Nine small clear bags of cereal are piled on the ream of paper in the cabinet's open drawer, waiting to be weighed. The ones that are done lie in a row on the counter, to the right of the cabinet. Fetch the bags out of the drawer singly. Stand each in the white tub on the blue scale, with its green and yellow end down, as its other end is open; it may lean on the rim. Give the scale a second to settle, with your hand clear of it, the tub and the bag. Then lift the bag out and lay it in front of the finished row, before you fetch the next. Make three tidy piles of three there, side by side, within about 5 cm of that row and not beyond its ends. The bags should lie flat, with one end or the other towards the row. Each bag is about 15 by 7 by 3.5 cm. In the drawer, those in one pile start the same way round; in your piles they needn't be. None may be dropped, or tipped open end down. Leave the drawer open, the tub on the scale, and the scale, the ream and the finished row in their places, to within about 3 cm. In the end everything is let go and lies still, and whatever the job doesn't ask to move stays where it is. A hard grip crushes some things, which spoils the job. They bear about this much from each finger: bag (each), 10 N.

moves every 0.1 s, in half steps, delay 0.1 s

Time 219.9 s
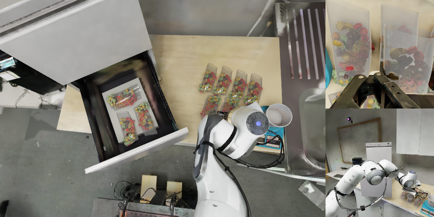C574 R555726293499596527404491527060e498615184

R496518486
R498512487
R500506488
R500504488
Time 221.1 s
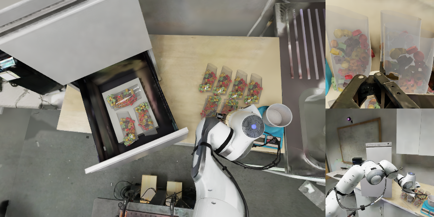C574 R554728292500596527404492528060e497615184

hold
hold
hold
hold
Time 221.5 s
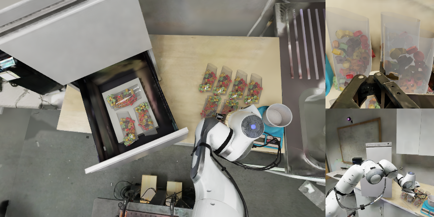C574 R554728291501596527404493528060e497614184

hold
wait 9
R501500503500500500514
R501500503500500500514
R501500503500500500512
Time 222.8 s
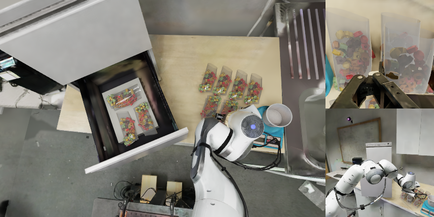C574 R554728291501596527404493528072e497614184

hold
hold
hold
R501478503
R501456503499500502500
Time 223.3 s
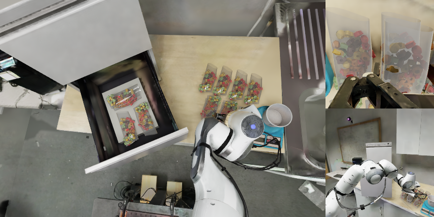C574 R554728291501596527404493528075e497614184

R495426504496504503500
R487400502493506505500
R470376504488510509507
R454360508484514512507
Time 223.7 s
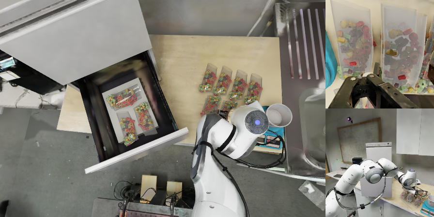C574 R555717293501597525405493531076e495612183

R429356515481518513506
R411360519481520513500
R403376517483522513500
R402390511484520512500
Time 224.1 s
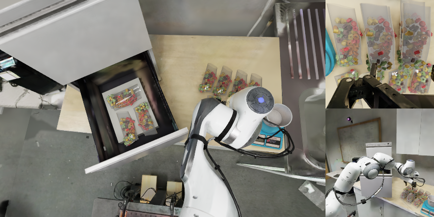C574 R544696297498599516409492540082e488607184

R404404503486520513500
R402412500487520511500
R399414496489520512500
R393416495489520512500
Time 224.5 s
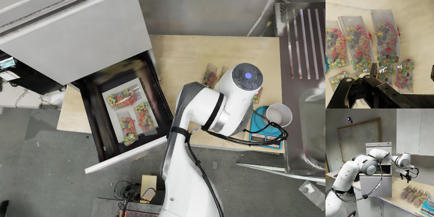C574 R531683300496599510414491550082e482603185

R390416491490520513500
R387418489490520513500
R392426485490520513500
R396434485490518513500
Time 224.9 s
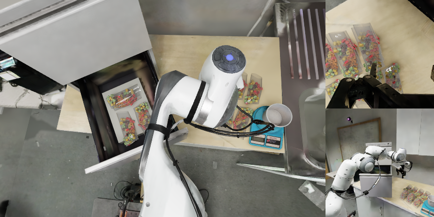C574 R515672300493600506420491559082e476600185

R412446485493514512500
R412452485493514512500
R410456484494516515500
R413460483494514515500
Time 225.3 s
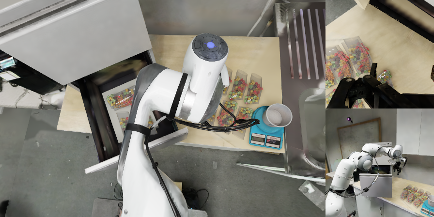C574 R504665300490599503426490566082e472597184

R406462484494514515500
R400464482492514514500
R404468483493514512500
R399476480493514512500
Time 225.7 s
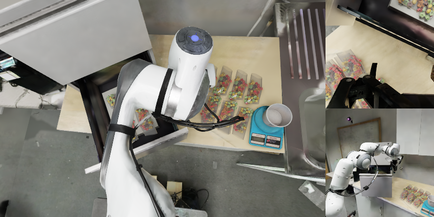C574 R492661300485599502432489572082e469596184

R395484478494516515500
R402492475494514515500
R403508468494514515500
R401520465494514515500
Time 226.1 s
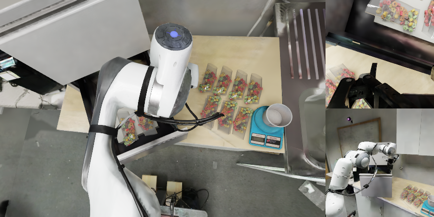C574 R479659300481598500438488577082e465594183

R409524465494514515500
R412536469495514513500
R415546472497516514500
R421546474499514513500
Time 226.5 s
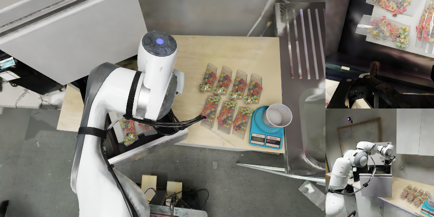C574 R467665298475597498444487582082e463593181

R420548478499514513500
R418548483499514513500
R423542486499514511500
R418538495499512511500
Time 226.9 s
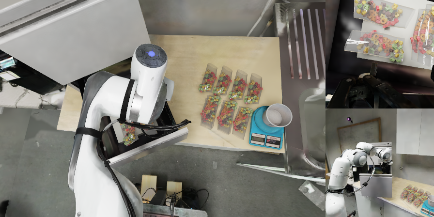C574 R457673297470595498450486585082e461592181

R414534506499512511500
R420528512500512512500
R417530525500512512500
R422530532499510511500
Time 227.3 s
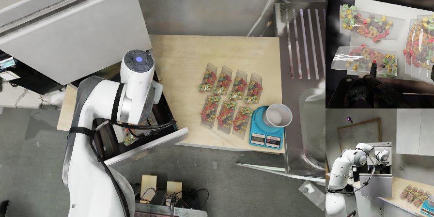C574 R446678300468595499454486588082e459593183

R428528535499510511500
R444518530499506511500
R456518530500506509500
R465516529500504509500
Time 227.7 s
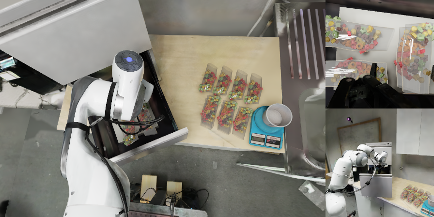C574 R438682303466594499457486589082e459595186

R471518527501504507500
R472518525501502507500
R474514522501502507500
R478512519502502505500
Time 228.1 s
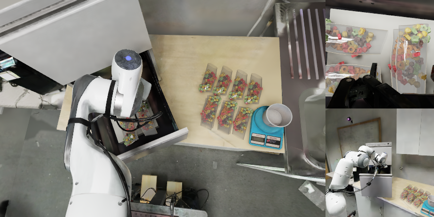C574 R435686306465594498458486590082e459597189

R479510518
R480508516
R480510516
R483506513
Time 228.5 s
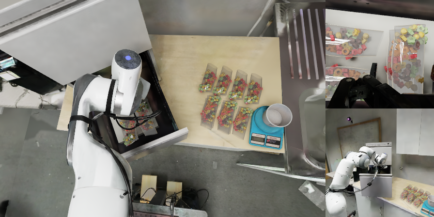C574 R433688308464593499459485590082e459599191

R487504511
R492500507
R493498505
R493498505
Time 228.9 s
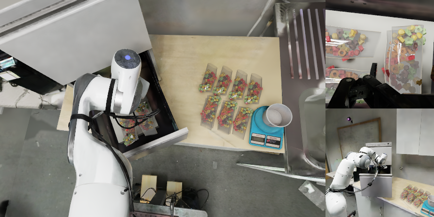C574 R433688309464593499459485590082e459600192

R494498503
R494498503
R495500502
R495500502
hold
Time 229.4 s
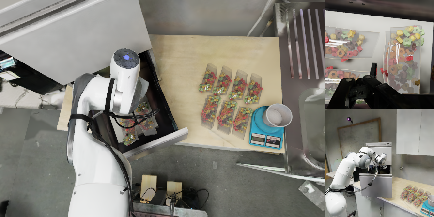C574 R432688309464593499459485590082e459600192

hold
hold
hold
hold
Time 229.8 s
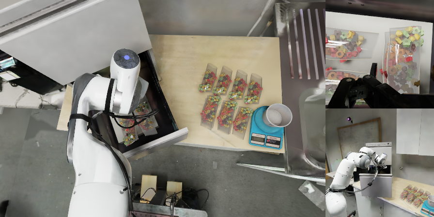C574 R432688309463593500460484590082e459600192

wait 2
R496508503499500502500
R493518508
R490528513
R487534518500502500500
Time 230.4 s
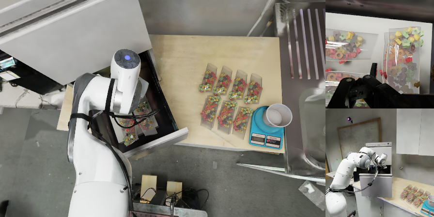C574 R431690310462593499460484590082e459601193

R490540517
R492542514
R497542510
R501538507
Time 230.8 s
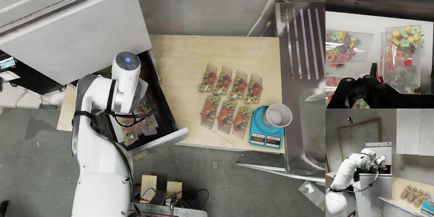C574 R429696312462592500461484591082e459603196

R502534505
R502530505
R503526504
R503522504
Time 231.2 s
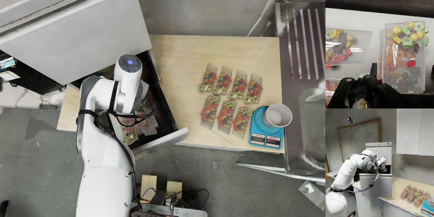C574 R429701313461592500461484591082e459605198

R503518502
R504514500
R504508500
R504504500
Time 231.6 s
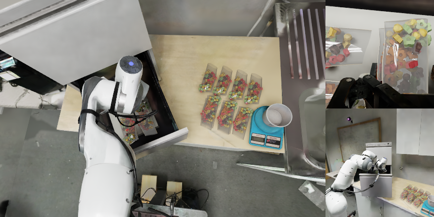C574 R428703313461592500462484591082e459606199

R505500498501498498480
R505500498501498498480
R505500498501498498482
R505500498501498498492
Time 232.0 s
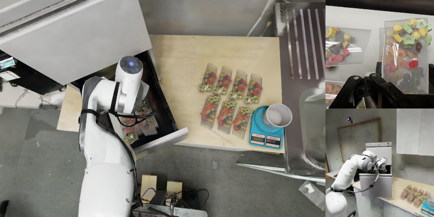C574 R428703313461592500462484591061e459606199

R505500498
R505500498
R505488496
R506478494
R508454491
R508434486
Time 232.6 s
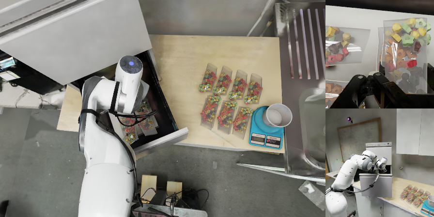C574 R429701314461592501462483591061e459605198

R514402467
R519376451
R516400452
R506432460
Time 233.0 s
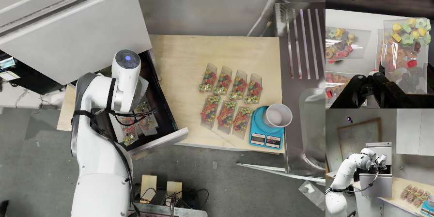C574 R431688312463593502461483590061e458602195

R498470467
R495496472495500502500
R494504474494500503500
R495502476495500502500
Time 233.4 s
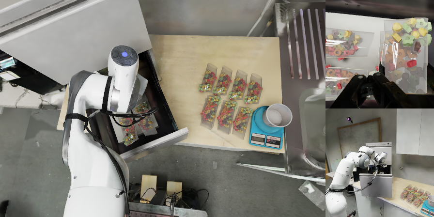C574 R432684310463593501460483590061e458599192

R496496482
R498492487
R499490490
R498492495
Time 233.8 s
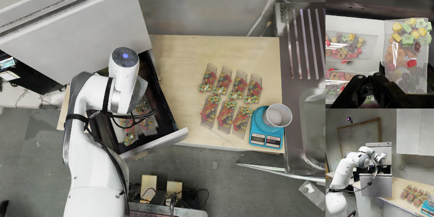C574 R431684308463593500460484590061e458598191

R499496497
hold
hold
R499504502
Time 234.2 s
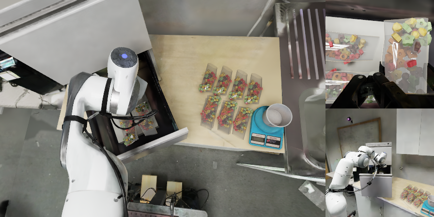C574 R431684308463593500460484590061e458597190

R498502503
R500502504
R500502504
R500502504
R500502504
R500502504
R500502504
R500502504
R500502504
R500502504
R500502504
R512472486
R523444467502502497500
R544424442502502492500
R561412417501502487500
R569422406501502482500
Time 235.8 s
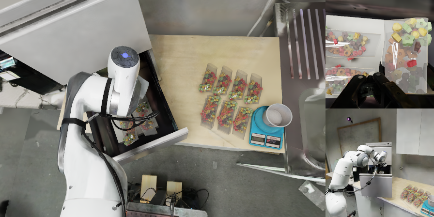C574 R436677305465594501462484591061e457594185

R573436403500502479500
R568454412500502479500
R583456418500500475500
R596450423501500470500
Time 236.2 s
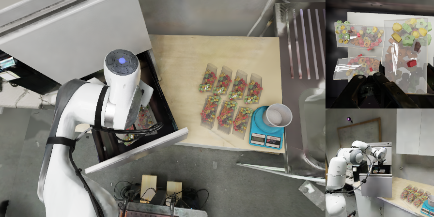C574 R445667296472596504464486592061e455588175

R611440438501500466500
R617430451500502463500
R619426468500504463500
R617424483500504463500
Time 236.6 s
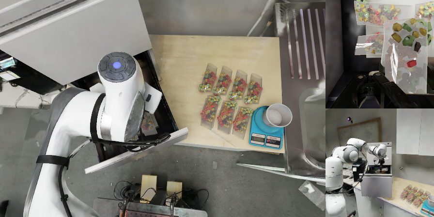C574 R461658290488599506463491593061e453584168

R611432498501504466500
R603440508499506469500
R589454509499506474500
R589462513498504476500
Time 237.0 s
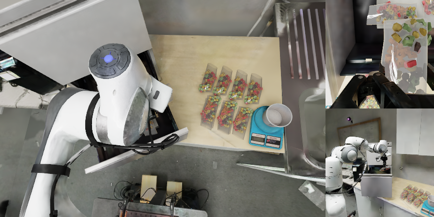C574 R476649291504600508465494594061e454584167

R594468516498504476500
R591474517498504476500
R595478519498504476500
R598480518498504476500
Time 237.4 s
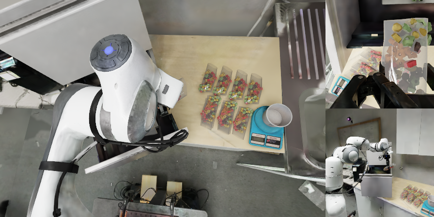C574 R489646293516598508467497594061e455585169

R591482517498504478500
R596484517499504477500
R600488518500504475500
R595490519502504476500
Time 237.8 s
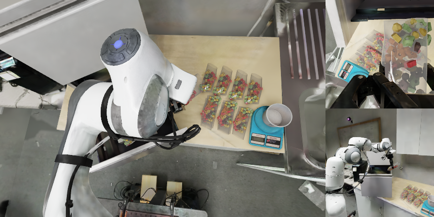C574 R502644294526596508469501595061e457586172

R598492518502502476500
R600494518504502477500
R596496517504502477500
R600498515504502477500
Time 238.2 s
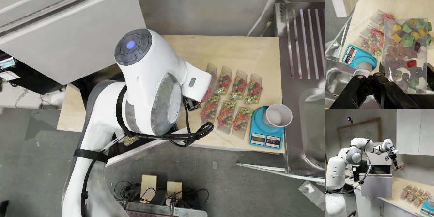C574 R515644295536593509471502596062e459588174

R601500513502502476500
R594500512504500477500
R597504511504500477500
R601506509504500477500
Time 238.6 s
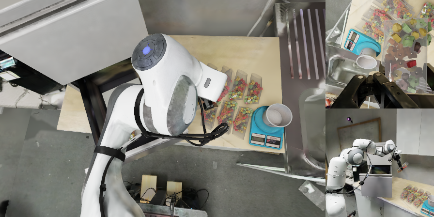C574 R529645297545589510473503596062e462589176

R594506505504500477500
R596510501504500477500
R597514499504500477500
R589514497503500479500
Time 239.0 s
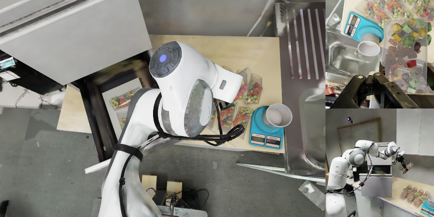C574 R542647297554584512474503597062e464591177

R592516496503498479500
R593518495504498477500
R588516495504498477500
R589518493504498477500
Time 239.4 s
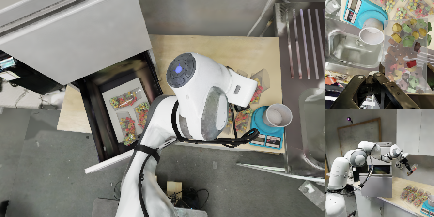C574 R556650297561578513475503597062e467592179

R591520494503498479500
R584518494505498480500
R586522494505496480500
R589524493505496480500
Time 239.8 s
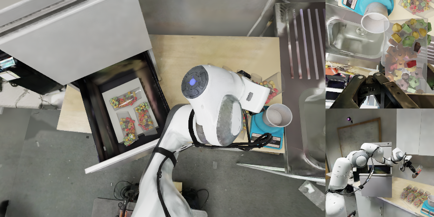C574 R569654296568572515476502597062e471594180

R584522494504496481500
R586524494504496481500
R587524496505496480500
R583522499505496482500
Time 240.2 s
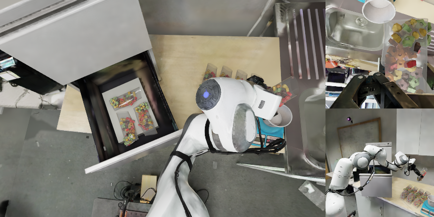C574 R581658294573566518476500597062e475597182

R587524501505496482500
R590522503505496482500
R587518505505496482500
R590522507505494482500
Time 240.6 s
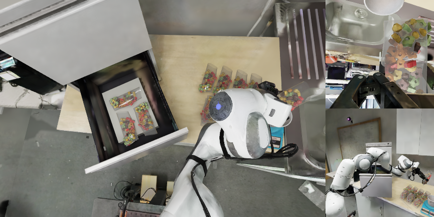C574 R593664292576561520476498597062e479601184

R592526508506494481500
R586526510505494482500
R585534511505494482500
R583542512504494484500
